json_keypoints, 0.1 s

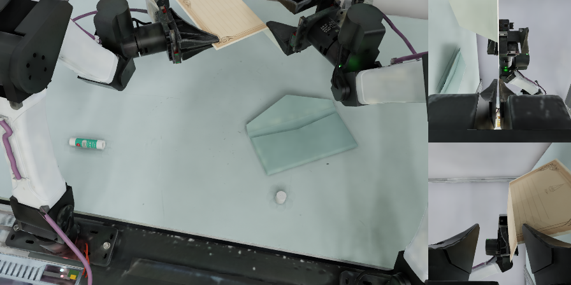R 479 -22 202, 76 65 -2, -1 -1 -100, 70. L 400 98 175, 48 -88 -1, 1 0 100, 1. Camera -126 -5 689, 49 9 -87, 18 -98 0
{"right": {"points": [387.9, -100.4, 203.8, 479.5, -21.8, 246.8, 478.3, -22.7, 157.1]}, "left": {"points": [343.3, 203.5, 175.9, 400.5, 98.0, 185.7, 400.3, 98.0, 164.8]}}

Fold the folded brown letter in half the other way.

{"right": {"points": [378.1, -83.6, 181.1, 469.8, -4.8, 220.0, 468.0, -5.6, 136.7]}, "left": {"points": [343.3, 203.4, 176.0, 400.5, 97.9, 185.2, 400.2, 97.9, 165.3]}}
